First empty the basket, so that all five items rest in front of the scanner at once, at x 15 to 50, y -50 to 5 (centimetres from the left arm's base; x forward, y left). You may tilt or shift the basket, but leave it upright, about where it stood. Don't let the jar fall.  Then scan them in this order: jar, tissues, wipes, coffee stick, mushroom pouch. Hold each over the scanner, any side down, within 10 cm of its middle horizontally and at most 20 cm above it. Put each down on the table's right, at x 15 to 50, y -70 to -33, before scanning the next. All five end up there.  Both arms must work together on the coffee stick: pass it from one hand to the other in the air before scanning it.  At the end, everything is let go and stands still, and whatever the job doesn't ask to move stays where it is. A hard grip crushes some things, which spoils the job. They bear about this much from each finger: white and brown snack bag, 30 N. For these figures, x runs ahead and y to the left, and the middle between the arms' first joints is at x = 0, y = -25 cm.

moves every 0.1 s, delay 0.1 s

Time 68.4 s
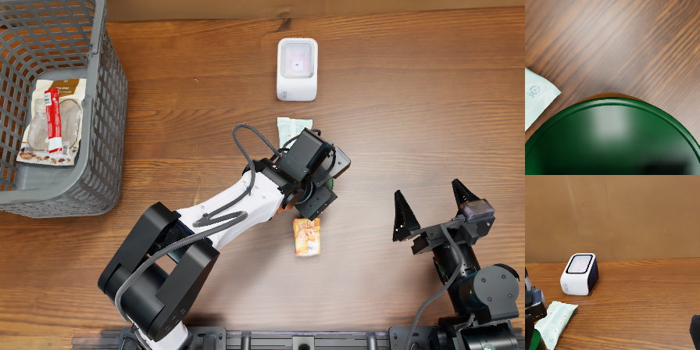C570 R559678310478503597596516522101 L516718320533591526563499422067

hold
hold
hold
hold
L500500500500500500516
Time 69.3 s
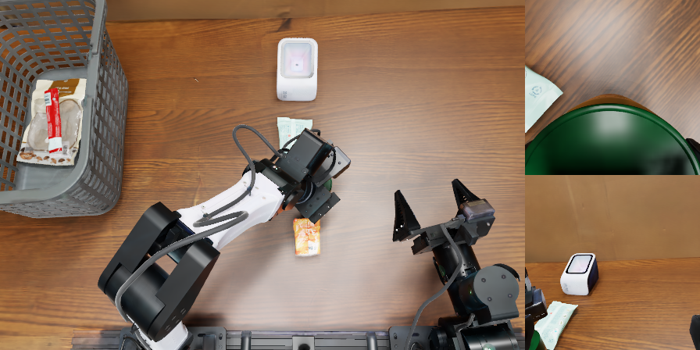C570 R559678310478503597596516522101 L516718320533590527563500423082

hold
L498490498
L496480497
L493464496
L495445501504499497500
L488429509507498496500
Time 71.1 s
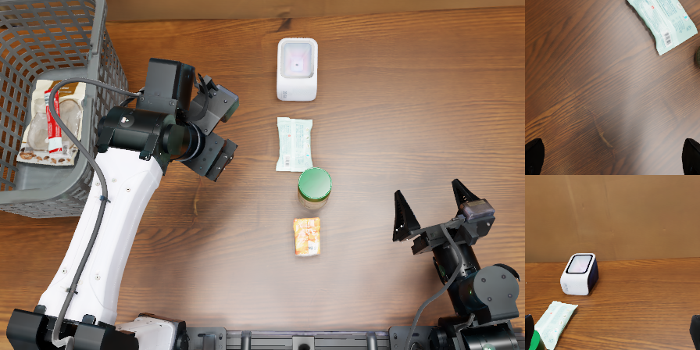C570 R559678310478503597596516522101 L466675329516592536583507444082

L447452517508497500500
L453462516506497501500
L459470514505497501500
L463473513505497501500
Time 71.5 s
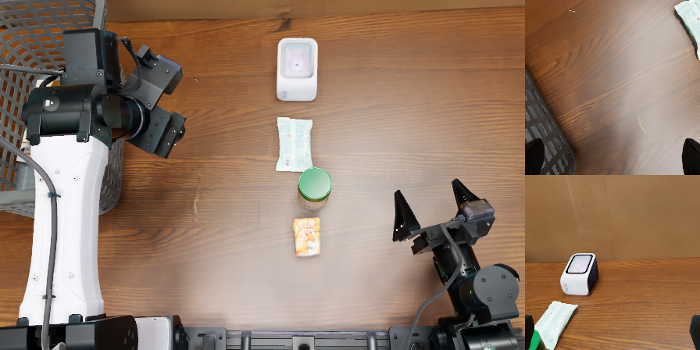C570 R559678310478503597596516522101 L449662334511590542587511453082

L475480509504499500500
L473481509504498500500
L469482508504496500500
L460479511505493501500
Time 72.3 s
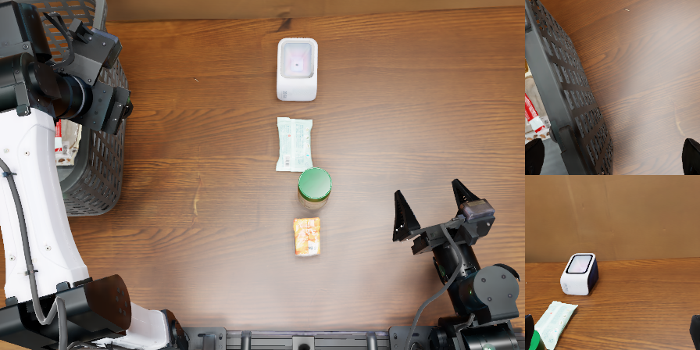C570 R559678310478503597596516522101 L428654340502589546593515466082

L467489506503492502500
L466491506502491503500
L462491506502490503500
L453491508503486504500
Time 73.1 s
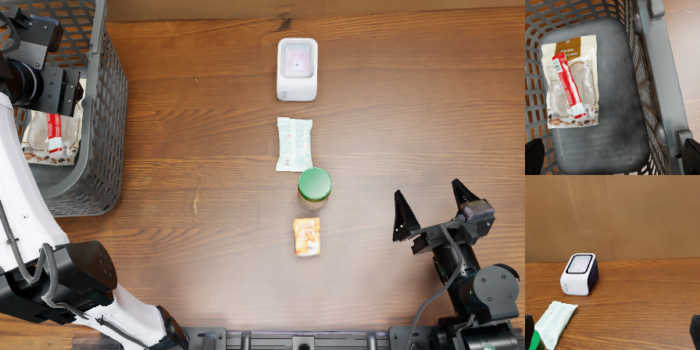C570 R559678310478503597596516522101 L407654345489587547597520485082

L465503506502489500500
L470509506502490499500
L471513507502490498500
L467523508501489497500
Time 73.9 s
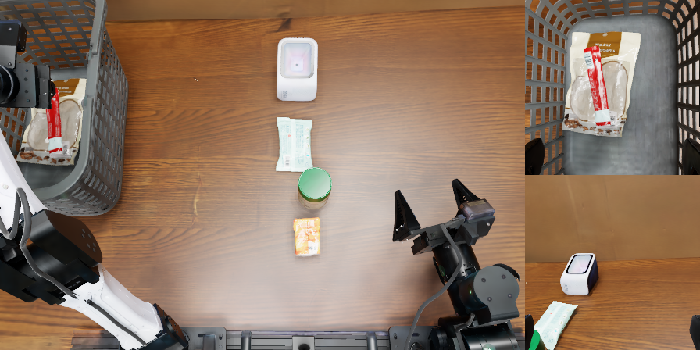C570 R559678310478503597596516522101 L390664352483587546598517504082

L485534501497494493500
L486534501498494492500
L485533503499494492500
L483539504499494492500
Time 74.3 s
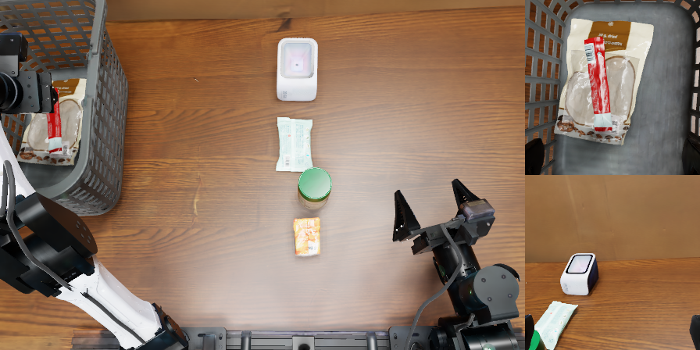C570 R559678310478503597596516522101 L385675354484589542599513510082

L487533501498495492500
L490530500498496492500
L490524502500496493500
L489523503501496494500
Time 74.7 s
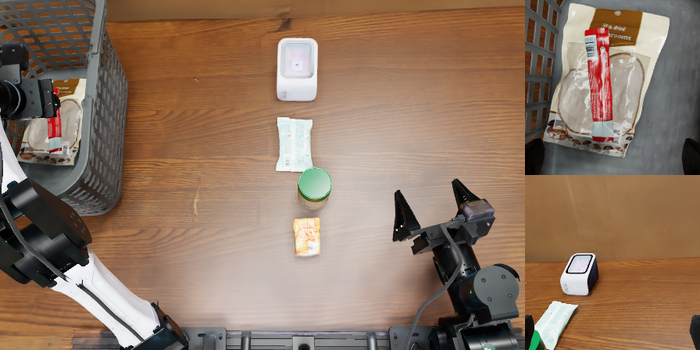C570 R559678310478503597596516522101 L382685355487591540599508514082

L490523501500496494500
L493519499499497494500
L493516499500497495500
L493513499500498496500
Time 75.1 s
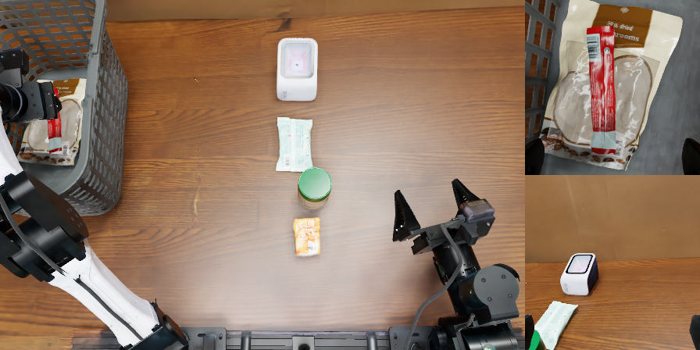C570 R559678310478503597596516522101 L380691356489591539598505517082

L493511499500498496500
L493513499500498496500
L493512500500498496500
L492510500501498496500
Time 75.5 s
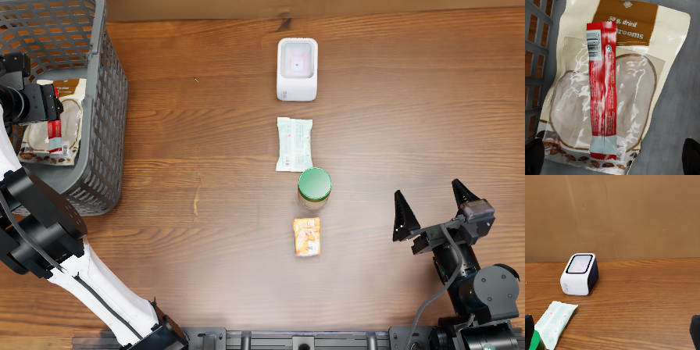C570 R559678310478503597596516522101 L379694357490592538598504518082

L492508500501498496500
L493504500502498497500
L494501500502498498500
L494498500502499498500
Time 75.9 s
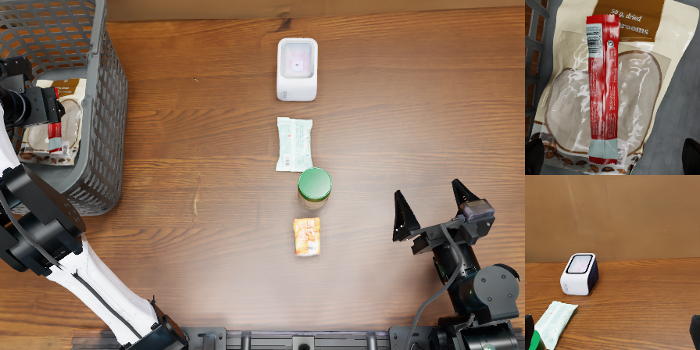C570 R559678310478503597596516522101 L378697357491593537598502519082

L495499499
L495499500
L495499500
L495498500
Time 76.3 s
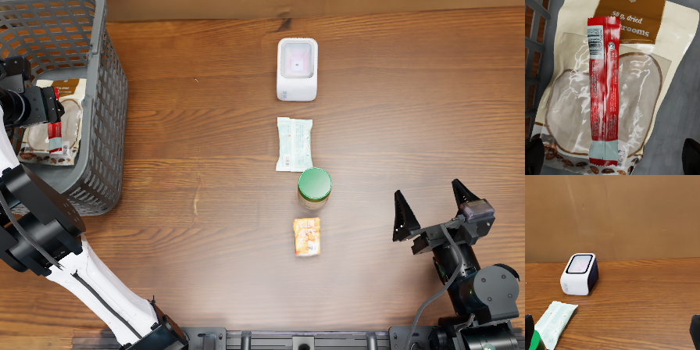C570 R559678310478503597596516522101 L378697357491592537598501520082

L497497501
L499496502
L500497501
hold
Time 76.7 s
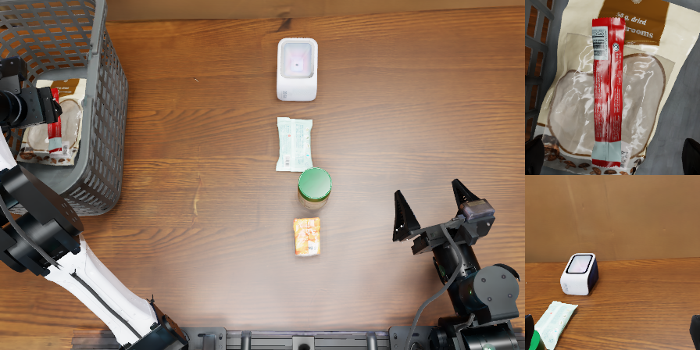C570 R559678310478503597596516522101 L377697357492592538598500520082

hold
hold
L499502501500500501494
L499505503500500501494
L499508504500500500488
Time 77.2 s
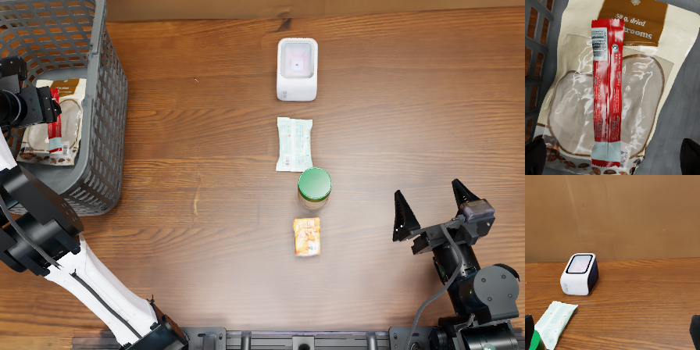C570 R559678310478503597596516522101 L377696357492592538598500520079

L499510505500500500488
L499511505500500500488
L499508505500501501488
L500508505500501501488
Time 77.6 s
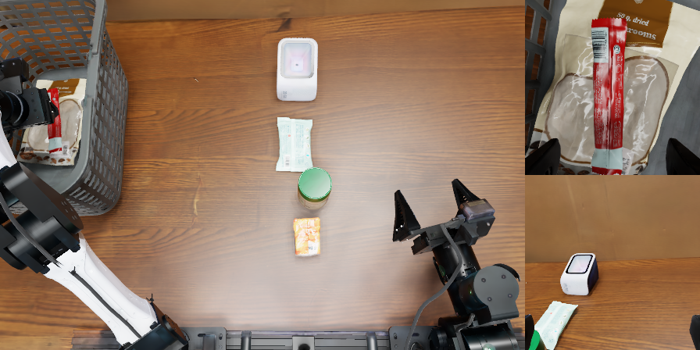C570 R559678310478503597596516522101 L376699358493592538598500520061

L500508506500501501490
L500509506501501501495
L500510507
L502510506
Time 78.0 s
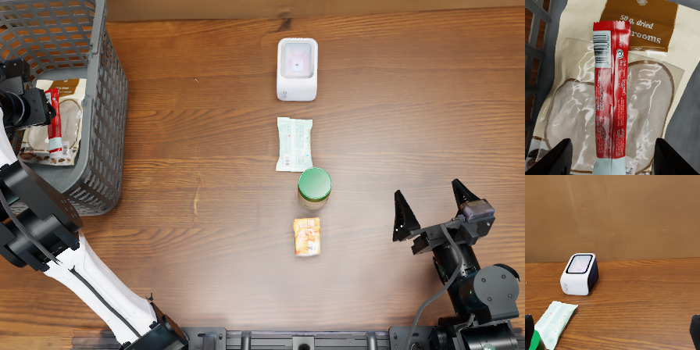C570 R559678310478503597596516522101 L375701359492592539598500520049

L503514504
L503515504
L503515504
L504514503
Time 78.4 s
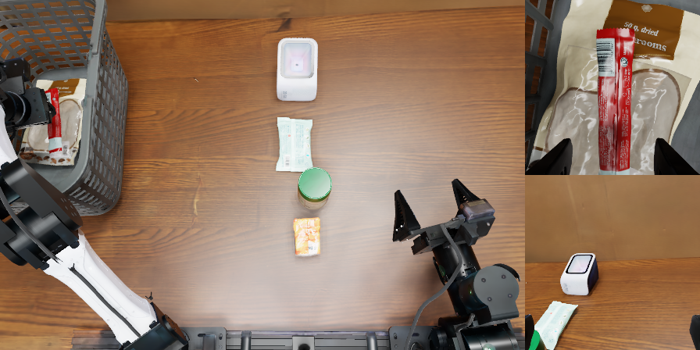C570 R559678310478503597596516522101 L374703360491591539598500520049

L504514503
L504514502
L504517501
L505519500
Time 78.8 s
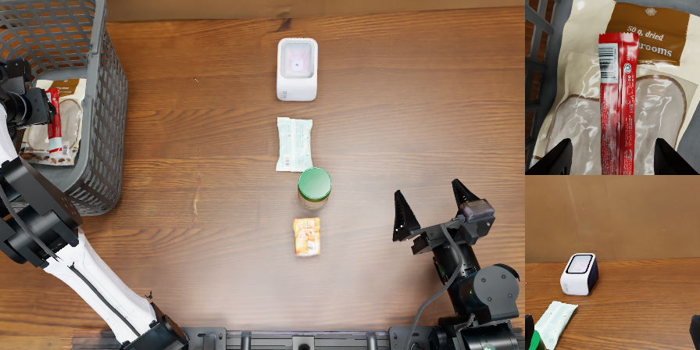C570 R559678310478503597596516522101 L374704362491591541598501520049

L506521499497501498500
L507523499496501498500
L507523499497501498500
L506521500
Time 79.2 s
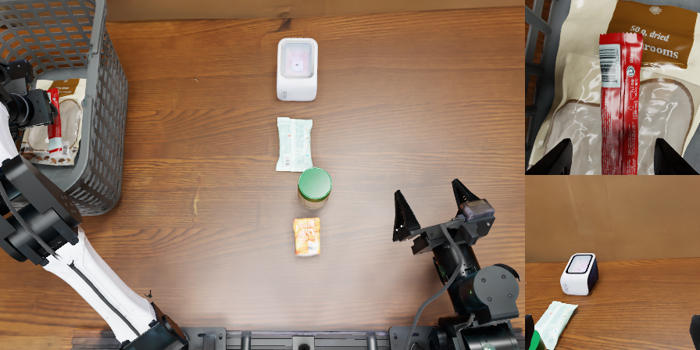C570 R559678310478503597596516522101 L373707362491591540598501520049

L507518499
L508520498497501498500
L508522498497501498500
L508523499497501498500
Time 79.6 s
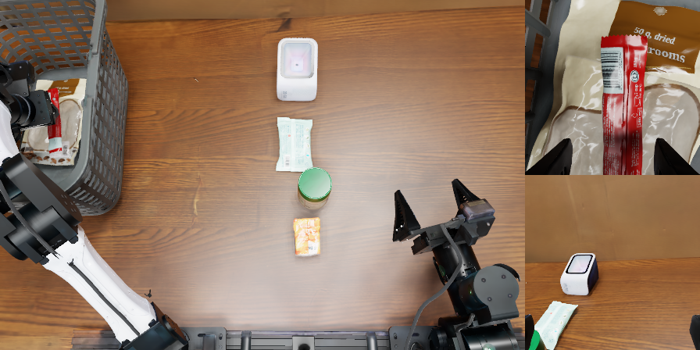C570 R559678310478503597596516522101 L373709363491591541598501520049

L509523499497501498500
L509523499497501498500
L509521498497501498500
L510518497497501498500
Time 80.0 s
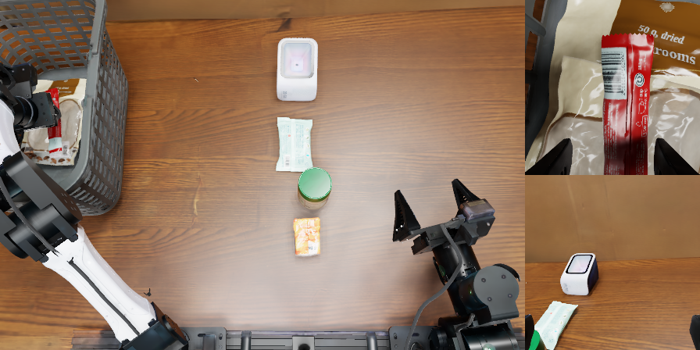C570 R559678310478503597596516522101 L372712364491591541598501520049

L510516497497501498500
L510514498497501499500
L509513498497501499500
L509513498497501499500
L509513498497501499500
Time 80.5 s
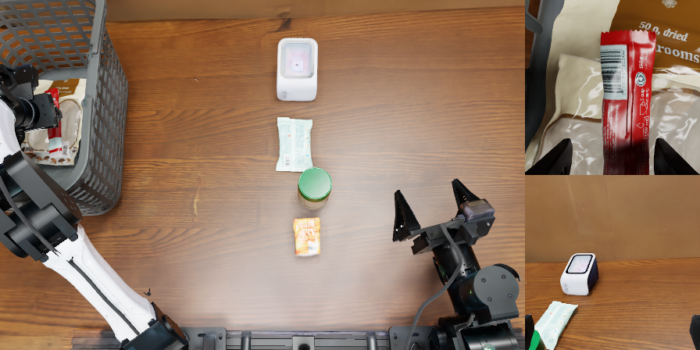C570 R559678310478503597596516522101 L372713364491591540598501520049

L508512498
L506508498
L500500500500500500500
L500500500
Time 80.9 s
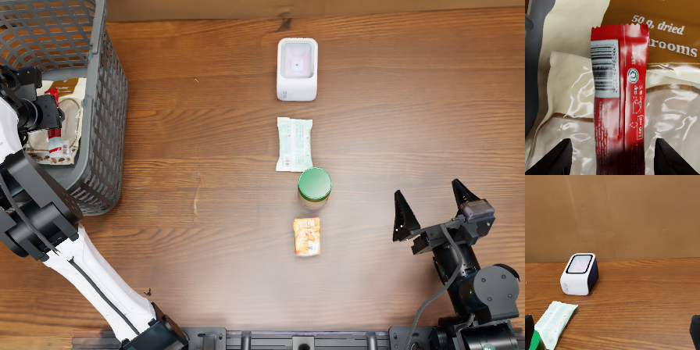C570 R559678310478503597596516522101 L373714364491591540598501520049

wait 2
L500502500500500500495
L500504500500500500495
L501504499500500500490
L501504499499500499490
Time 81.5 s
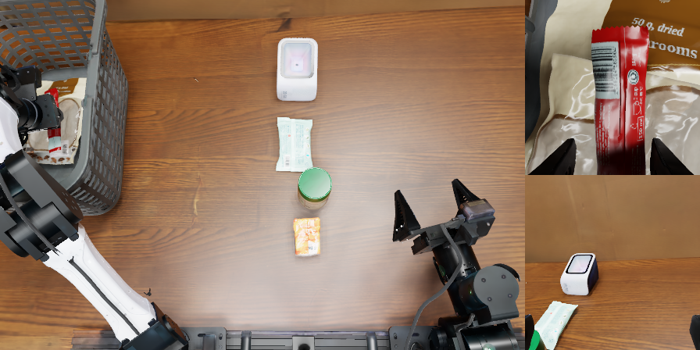C570 R559678310478503597596516522101 L373714364491591541598501520042

L502504498499500499490
L502503498499500499490
L501503497499500499490
L501503497499500499490
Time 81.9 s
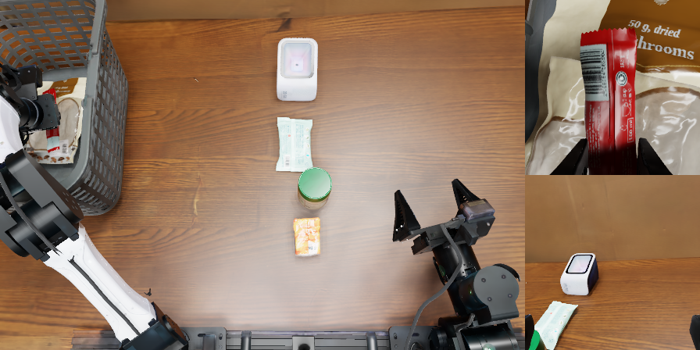C570 R559678310478503597596516522101 L373714364491591541598501519027

L500503497499500499490
L500503497499500499490
L500503497499500499495
L500502498499500499495
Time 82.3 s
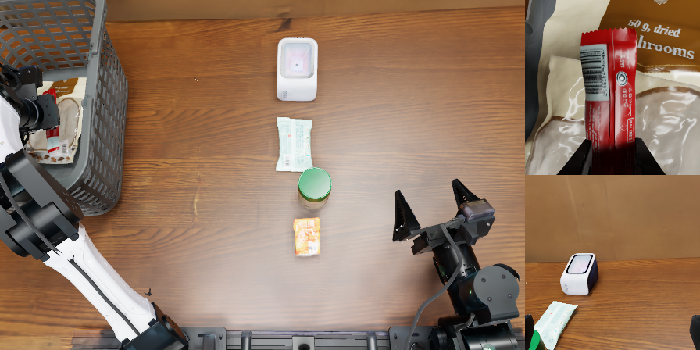C570 R559678310478503597596516522101 L373715364491591541598501519023

L501490498499500499495
L502478499499500500505
L504462499
L504447503504500503500
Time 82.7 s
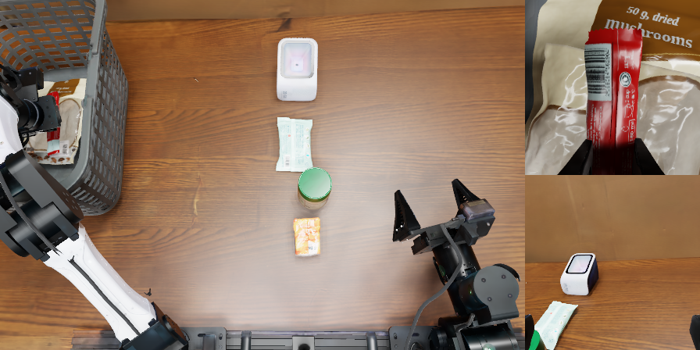C570 R559678310478503597596516522101 L375714362494593536598499519023

L509429504508501507500
L513411504512502510500
L509414506513501511500
L513411500513501511500
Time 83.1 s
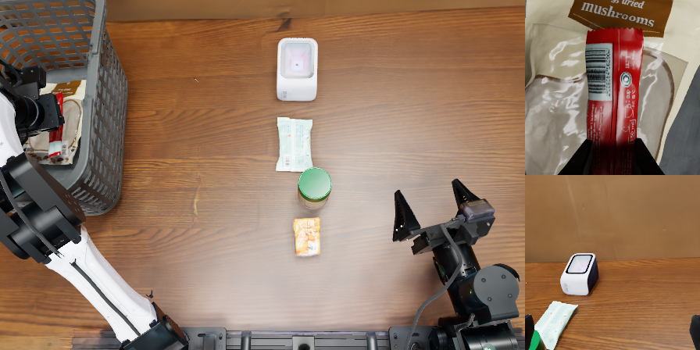C570 R559678310478503597596516522101 L380705359496594534598498518023

L518418492510501510500
L524418486508501510500
L516430493509501510500
L515426492510500510500
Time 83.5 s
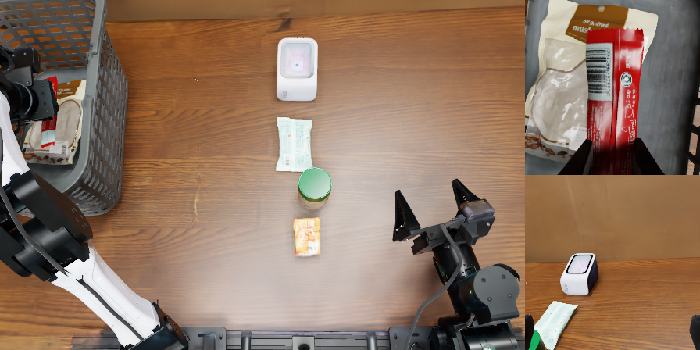C570 R559678310478503597596516522101 L387688356493592539599501515023

L518426487509500510500
L523416485509501511500
L515423493511501511500
L517418494514501512500
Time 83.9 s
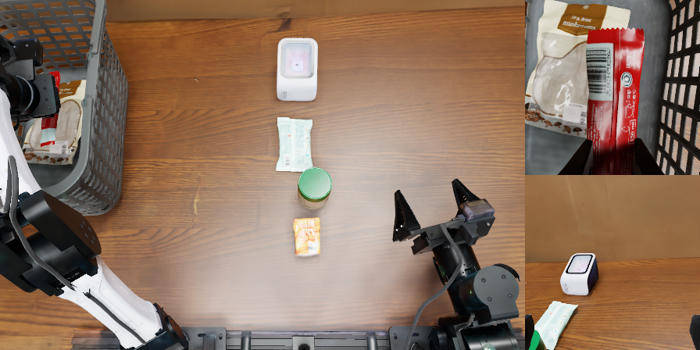C570 R559678310478503597596516522101 L395676352492592538599504512023

L523418489513501511500
L519430490512501509500
L521433492513502509500
L524441489511502507500
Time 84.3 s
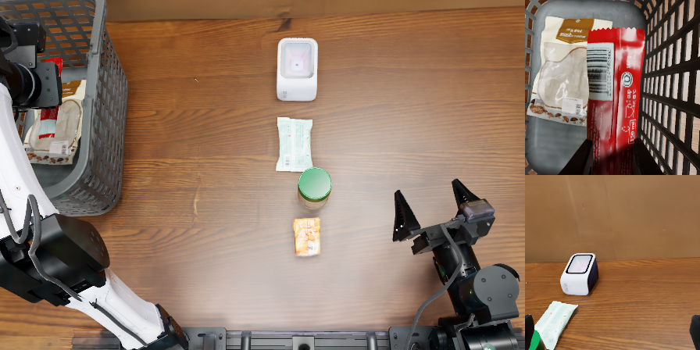C570 R559678310478503597596516522101 L402663349490590541599507509023

L532444487510503506500
L523448491511502507500
L525452490511502506500
L529459487510503504500
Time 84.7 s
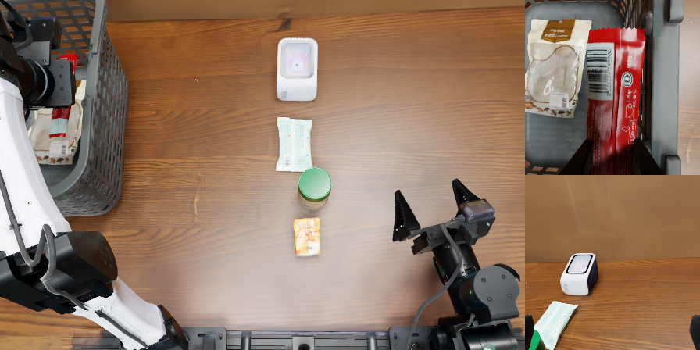C570 R559678310478503597596516522101 L411657346492591542600507504023

L538464485509505502500
L529469486508503502500
L529478485507503501500
L532486484506503500500
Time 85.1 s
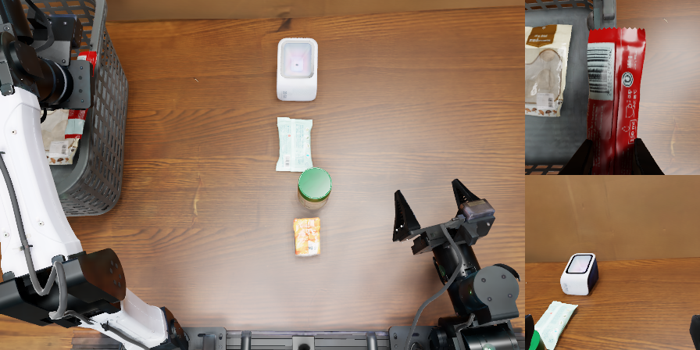C570 R559678310478503597596516522101 L421653343494590543600507499022

L539488484506505500500
L527481489507503501500
L525485488508502501500
L526492486508501501500
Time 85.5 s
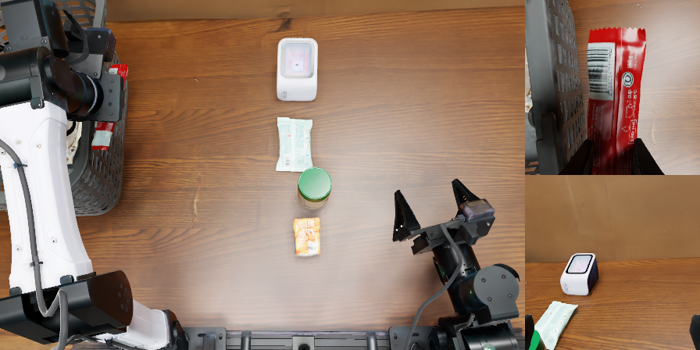C570 R559678310478503597596516522101 L432657339499591541600504492022

L533498483507502500500
L521490487507501501500
L518493488507500501500
L519500488508500502500
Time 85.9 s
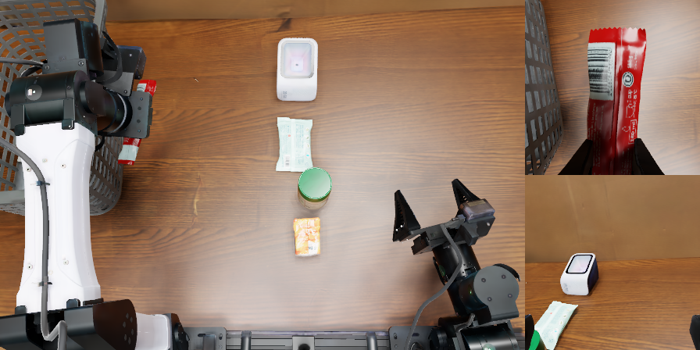C570 R559678310478503597596516522101 L442662335503592540599502488022

L525506485507500502500
L516497488507499502500
L514498490507498502500
L516502491508498502500
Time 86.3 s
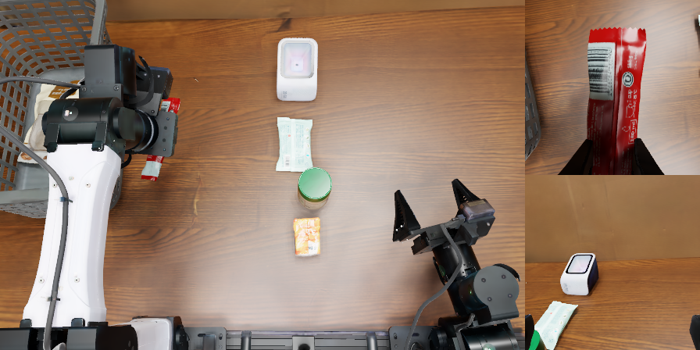C570 R559678310478503597596516522101 L450670331505592539599501485022

L521509487507499501500
L513500491508499501500
L512500492508498501500
L516502493509499501500
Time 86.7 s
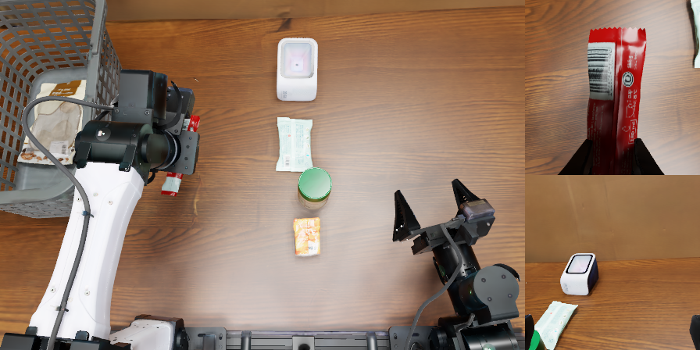C570 R559678310478503597596516522101 L457678326505593538599501483022

L522509489507499501500
L513501493507498501500
L513501494507498500500
L515503495509498500500
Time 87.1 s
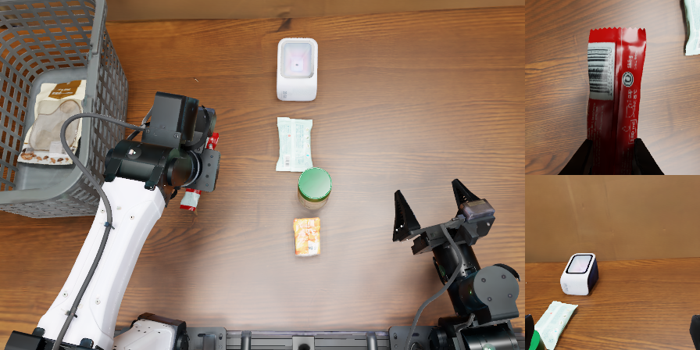C570 R559678310478503597596516522101 L464686322506593536598502480022

L522510492508499500500
L514502496507498500500
L513502497507497500500
L516505498508498499500
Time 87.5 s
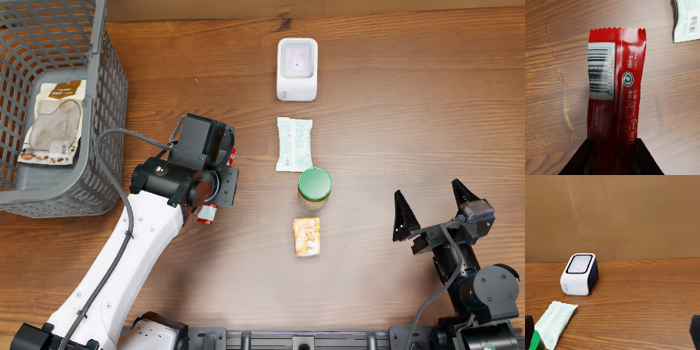C570 R559678310478503597596516522101 L471694318506593536598502478022

L522512493507499499500
L514503497507498499500
L515503498507497499500
L518507499508498499500
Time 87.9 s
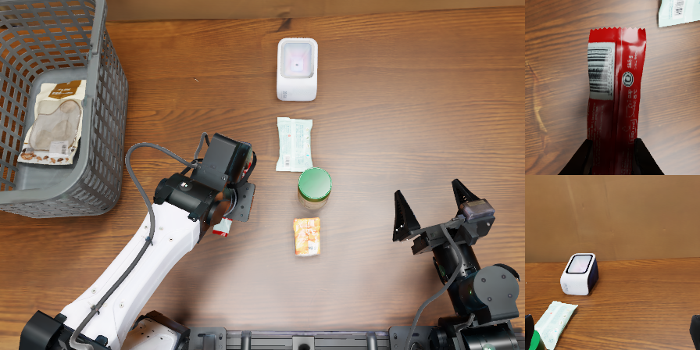C570 R559678310478503597596516522101 L477702314507593536597501476022

L523515495506499499500
L515509498505498500500
L514512499505497500500
L517514501506497499500
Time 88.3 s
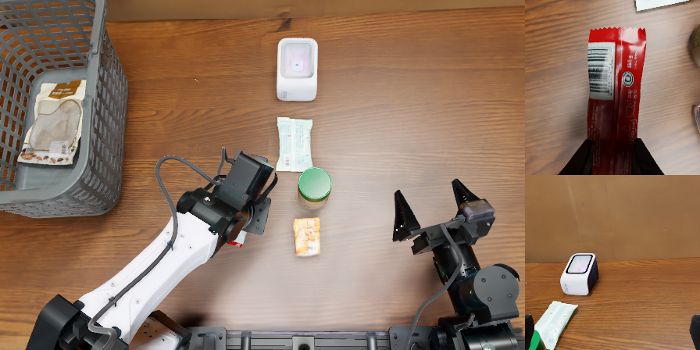C570 R559678310478503597596516522101 L484709310509593536597501474022

L520520497505498500500
L512512500504497500500
L508510504505497499500
L507508508507497498500
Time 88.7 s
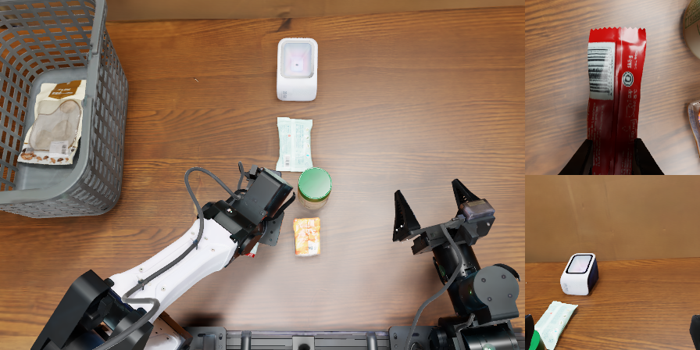C570 R559678310478503597596516522101 L489718307508593535596501473022

L507511506506498499500
L505509505505498500500
L504502507505498500500
L504499508506498500500
